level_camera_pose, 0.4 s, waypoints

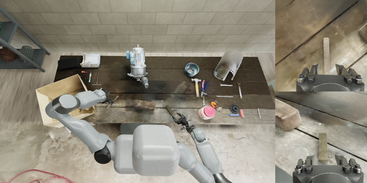R 333 1222 212, -34 72 60, 87 -1 49, 55. L -268 1220 350, 14 97 18, 78 0 -63, 45. Camera 1278, -1 94 34, 100 1 0
R583805303466572560587499549055 L433805338514597518578500437045

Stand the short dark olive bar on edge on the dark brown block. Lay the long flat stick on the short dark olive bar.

R580815307466573560587499550054 L434815339514597518578500437044
